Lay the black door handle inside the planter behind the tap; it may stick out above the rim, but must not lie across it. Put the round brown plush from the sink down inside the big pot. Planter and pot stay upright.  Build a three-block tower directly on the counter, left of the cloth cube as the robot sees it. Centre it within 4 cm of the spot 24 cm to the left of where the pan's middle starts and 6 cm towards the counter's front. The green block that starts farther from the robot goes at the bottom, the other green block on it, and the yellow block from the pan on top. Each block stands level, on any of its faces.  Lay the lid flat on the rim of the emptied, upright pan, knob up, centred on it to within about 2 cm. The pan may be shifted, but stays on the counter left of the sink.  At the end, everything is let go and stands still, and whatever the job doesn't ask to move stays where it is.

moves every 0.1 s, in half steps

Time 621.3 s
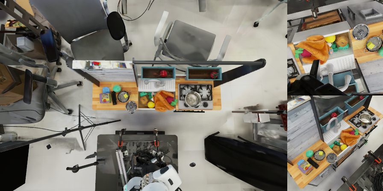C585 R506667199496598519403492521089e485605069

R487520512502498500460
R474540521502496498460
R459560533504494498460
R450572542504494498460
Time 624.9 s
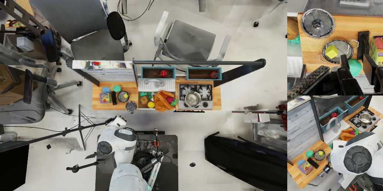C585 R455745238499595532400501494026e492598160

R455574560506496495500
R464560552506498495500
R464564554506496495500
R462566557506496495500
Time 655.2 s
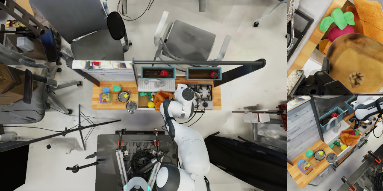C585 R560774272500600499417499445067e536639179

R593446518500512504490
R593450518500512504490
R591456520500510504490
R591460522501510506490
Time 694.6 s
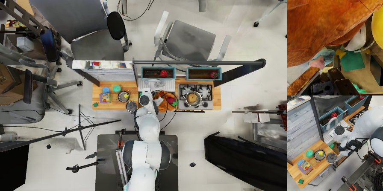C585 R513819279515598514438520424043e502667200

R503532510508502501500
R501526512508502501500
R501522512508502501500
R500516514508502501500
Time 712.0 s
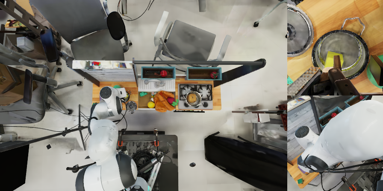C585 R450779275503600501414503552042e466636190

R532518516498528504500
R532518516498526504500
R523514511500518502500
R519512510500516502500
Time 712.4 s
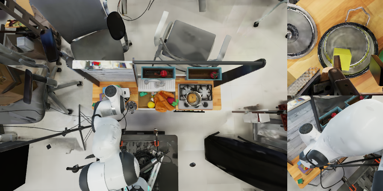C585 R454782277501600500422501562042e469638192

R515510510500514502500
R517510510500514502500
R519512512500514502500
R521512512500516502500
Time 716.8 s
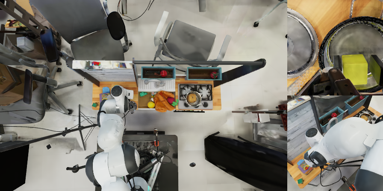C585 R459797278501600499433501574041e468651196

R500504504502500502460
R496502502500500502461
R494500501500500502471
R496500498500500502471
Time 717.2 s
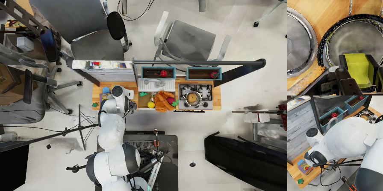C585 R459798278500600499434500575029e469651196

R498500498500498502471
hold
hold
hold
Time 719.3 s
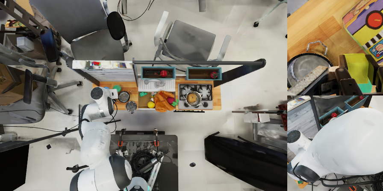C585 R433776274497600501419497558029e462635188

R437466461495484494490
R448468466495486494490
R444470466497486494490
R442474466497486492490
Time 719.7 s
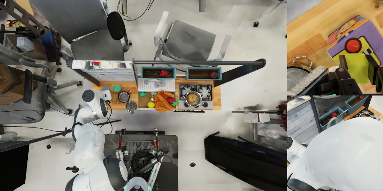C585 R421773270496600501414496551029e458634185

R432476466497484492490
R446478472497488492490
R445482476497490494490
R452484481497492492490
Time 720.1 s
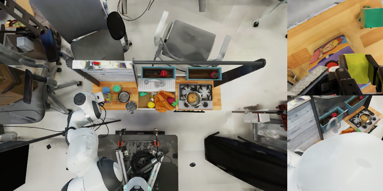C585 R410772265496600501410496543029e454634183

R454486485497494492490
R458490489497494492490
R465494492497496492490
R477498497497498492490
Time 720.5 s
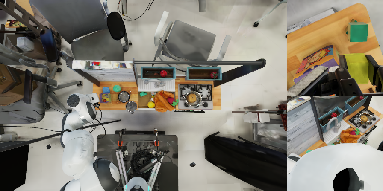C585 R404771262496600500408497539029e452634182

R484500500499500492490
R486500502499500492490
R486500500499502492490
R484500500499502492490
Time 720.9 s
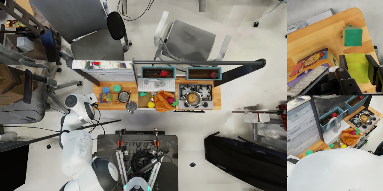C585 R400772262496600500407497537029e450635182

R484500498499502492490
R484500498499502492490
R488498499499502492490
R494498503499504492490
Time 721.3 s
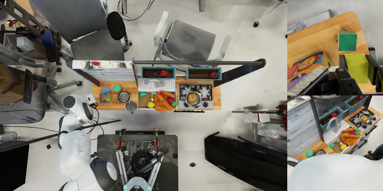C585 R398772261496600500407497535029e449635181

R500496504499504492490
R502496504499504492490
R504496504497504492490
R504496504497506492490
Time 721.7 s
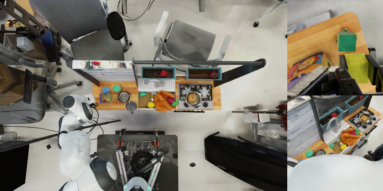C585 R398772261497600499407498536029e449636181

R503498506499504494490
R503500506
R502502504
R504502502
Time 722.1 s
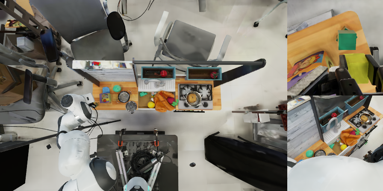C585 R397772261499600499407500537029e448636181

hold
hold
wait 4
R494512497
R487528493500502500490
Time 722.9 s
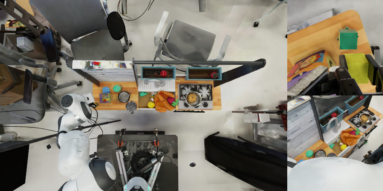C585 R398772261500600499407500537029e448637181

R487540489
R487544489500504500490
R487542493
R490528501
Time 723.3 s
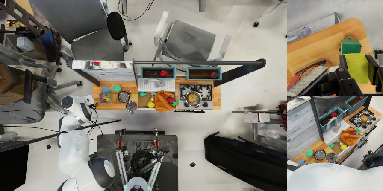C585 R397778258501600497407502538029e446640182

R491522505504504504490
R493520509504504504490
R493518509504504504490
R495520507
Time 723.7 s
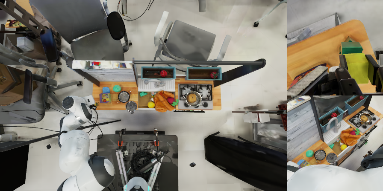C585 R397780258501600497408502539029e446641182

R496520504
R496522500
R496516502
R494512503
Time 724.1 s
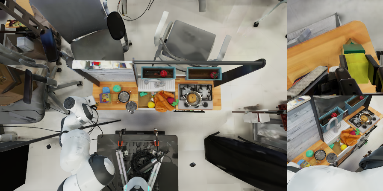C585 R397782258502600497408502539029e446643182

R494506505
R494504505
R494502505
R494504505
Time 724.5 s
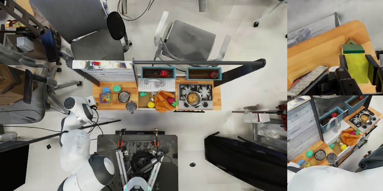C585 R397782258501600498408502539029e445643182

R496504502502500504529
R498504498502500502529
R500502498500500502529
R500500496500500500520
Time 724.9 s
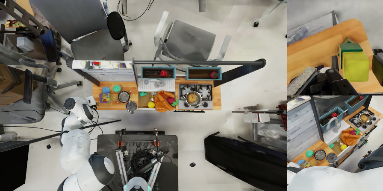C585 R396783259500600500408500539048e445643182

R502498496500500500510
R502498496
R502498496
R502498496
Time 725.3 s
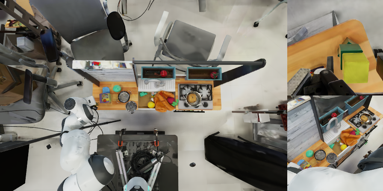C585 R396783258500600500408500539058e445643182

R502496498
R502496498
R502496498
R500496498
R500496498
R500496498
R502496500
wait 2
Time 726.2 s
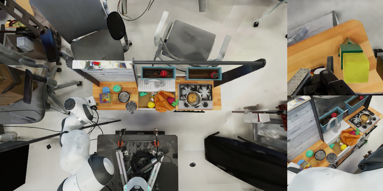C585 R396783258500600500408500539058e445643182

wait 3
R502478496
R505454491
R531438492498494500482
R559430491498490500482
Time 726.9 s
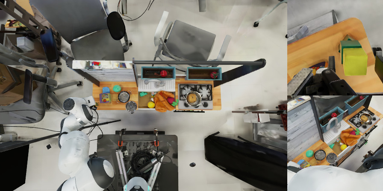C585 R398778258500600500408500539049e447639181

R585450490498488500486
R602470490496490500500
R604488490498490500500
R602502492498492502500
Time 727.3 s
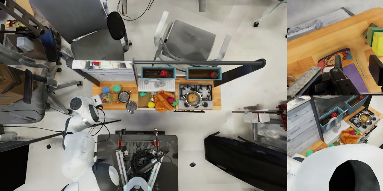C585 R412773258501600499406501535040e453631181

R596508495500492502500
R590508496500492502500
R588508498500490502500
R588508498500490502500
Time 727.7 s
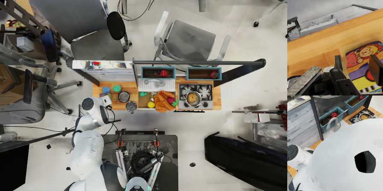C585 R427775257501600499405501533040e459628182

R587508500500490502500
R587508500500490502500
R587510500500490502500
R587510500500490502500
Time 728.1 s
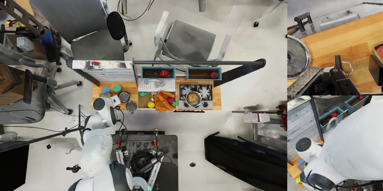C585 R442777257501600499405502530040e465626184

R587510500500490504500
R587510502500490504500
R585510502502490504500
R555506502502490504500
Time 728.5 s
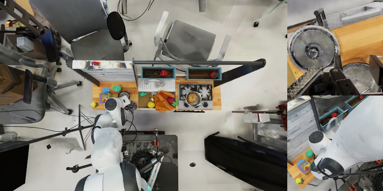C585 R455779257501600498404502528040e471626186

R545504503502490504500
R536504502500490502500
R537504504500490502500
R537502506500492502500
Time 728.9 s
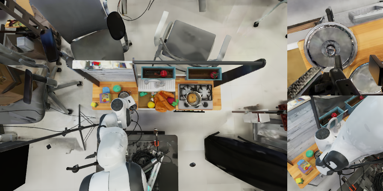C585 R464781256501600498403502525040e475626187

R533502508502492502500
R521502508502492504500
R515500506502492504500
R511500507502492502500
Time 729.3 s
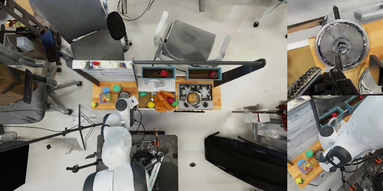C585 R469781256501600498403501524040e478626187

R511500507502492502500
R511500509502494502500
R513500509502494502500
R513500509502494502500
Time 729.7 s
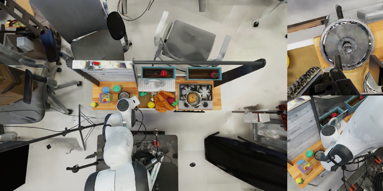C585 R472782256501600498403501524040e479626187

R507500509502494502500
R501500510502494502500
R497498508500494502500
R495498509500494502500
R495498509500494502500
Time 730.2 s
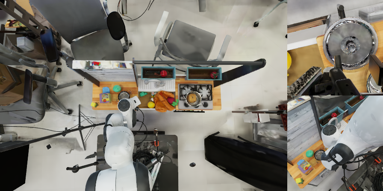C585 R473782256501600498403501523040e480626188

R495498509500494502500
R497498508
R499500508
R499500508
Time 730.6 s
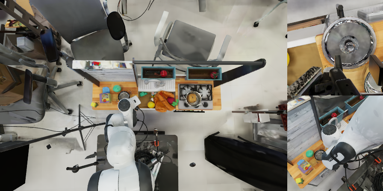C585 R473781256500600499402500521040e481626188

R499502506
R496502504
R498504502
R498504502
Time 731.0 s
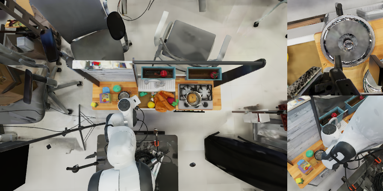C585 R472781257500600499402500521040e481626188

R500504500
R500506500
R500506500
R500506500
R500504500
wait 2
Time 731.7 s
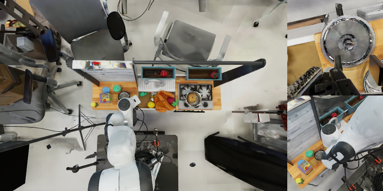C585 R472781257500600499402500521040e481626188

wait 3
R499520506
R497542512
R497560512
R497568510
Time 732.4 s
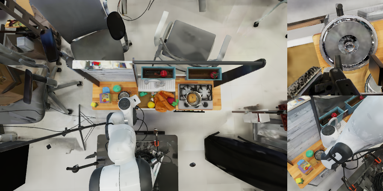C585 R472786257500600497402501521040e481630190

R497564510
R497550512
R498540514506500501500
R498532514506500501500
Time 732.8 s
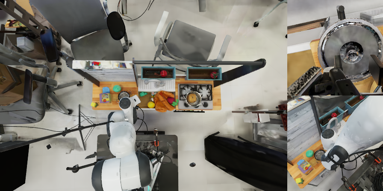C585 R472793257500600496402501521040e480636193

R497526512506500501500
R497518510506500501500
R499516508506500501500
R498516504506500501500
